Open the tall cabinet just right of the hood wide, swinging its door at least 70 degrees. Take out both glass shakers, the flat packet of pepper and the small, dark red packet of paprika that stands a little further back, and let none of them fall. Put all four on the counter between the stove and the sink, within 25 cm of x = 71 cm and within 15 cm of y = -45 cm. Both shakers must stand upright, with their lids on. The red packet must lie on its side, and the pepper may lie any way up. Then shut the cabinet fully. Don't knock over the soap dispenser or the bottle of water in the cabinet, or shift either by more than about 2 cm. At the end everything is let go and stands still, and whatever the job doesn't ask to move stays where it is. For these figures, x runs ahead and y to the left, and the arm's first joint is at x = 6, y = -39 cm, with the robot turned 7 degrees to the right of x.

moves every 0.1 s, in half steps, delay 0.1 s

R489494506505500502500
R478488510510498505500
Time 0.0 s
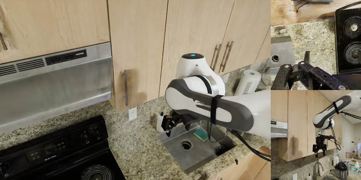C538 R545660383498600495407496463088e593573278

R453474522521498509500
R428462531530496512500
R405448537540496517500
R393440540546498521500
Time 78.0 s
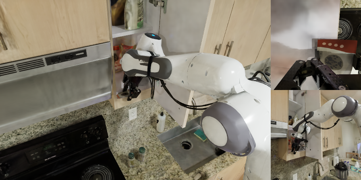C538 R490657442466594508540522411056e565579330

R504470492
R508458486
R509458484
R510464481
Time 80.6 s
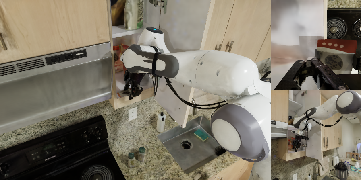C538 R492650434469595506542520412056e569576324

R547596391506492487490
R541624404507490485490
R538646424506490487490
R533658441507490489490
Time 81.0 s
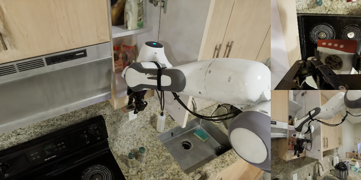C538 R499666419478597505549515414056e573573317

R532674460505492492490
R532688477506490493490
R529702491504490494490
R525708499502490495490
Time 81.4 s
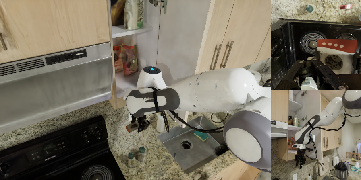C538 R503689414483598504551513415056e570575320

R521710505503490497490
R520708508501492497490
R519708510501492497490
R519708512501494497490
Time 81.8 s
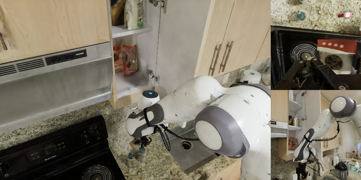C538 R507720414488599503555509417056e559582333

R518706519
R514706527500500500490
R512708532500506500490
R509708537498510501490
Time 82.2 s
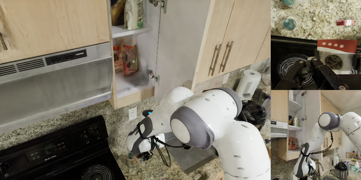C538 R511750414491600501556506417056e550598348

R505710543498516501490
R501712544496522501490
R500706547496526501490
R496698546496528501490
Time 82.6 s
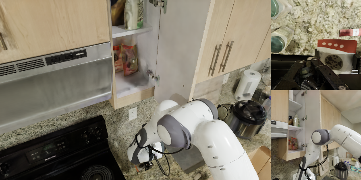C538 R514780417495600498551501414056e544620361

R494674541499522503490
R492652535501518504490
R489616528501512504490
R489588521502508506490
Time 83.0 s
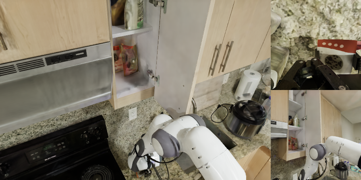C538 R515807421496600496542498409056e542645368

R490562519502506506490
R490546514502504506490
R493536511501504504490
R495532508
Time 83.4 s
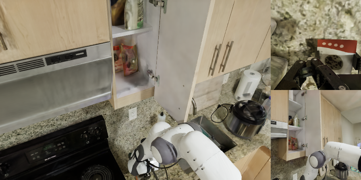C538 R515815422496600497541499409056e542654368

R496522506
R497514503
R499508503
R499510498
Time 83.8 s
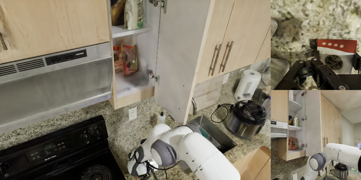C538 R514817423495600498541500409056e542657368

R501508497
R503508497
R503508497
R503508497
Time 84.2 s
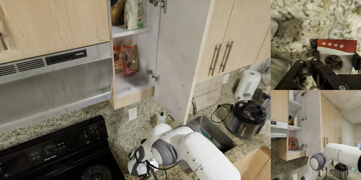C538 R514817423494600497539500408056e543658369

R503508497
R503508497
R503508497
R502506495
R502506495
R502506495500500500522
R502506495500500500522
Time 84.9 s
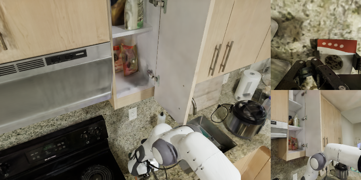C538 R514817424494600497539500408056e543658369

R502506495500500500522
R501504497500500500515
R498494505503500501506
R495488510
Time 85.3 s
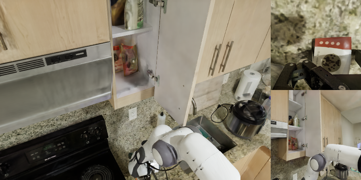C538 R515820422494600496539499408078e544660369

R495486508
R498488505
R501490502
R502492499
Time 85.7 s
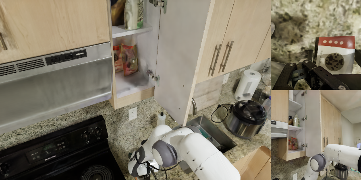C538 R514819423494600497539500408078e544660369

R503492497
R502494495
R504478492
R504464494
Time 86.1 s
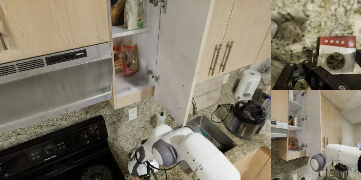C538 R514818424493600498539501408078e544659369

R505434492
R508408488
R525406463496504495500
R542414440495506493500
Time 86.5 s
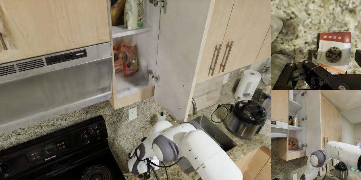C538 R514809424493600498539501408078e544650369

R569432398496512489488
R590450369496516484488
R609456340497518482481
R621454327497520480491
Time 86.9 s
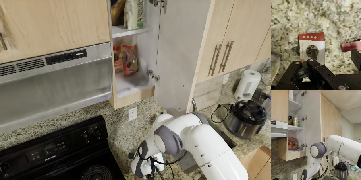C538 R522802411497600497534498406065e544638368

R636434337497524480481
R646414352499526479490
R655384394501528485480
R660360426502530489489
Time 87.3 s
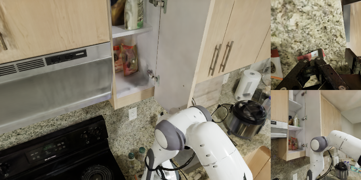C538 R540796387505600494524493403045e545627365

R656338472503530497482
R651324504503530501491
R644316532504528505483
R639314542503524508492
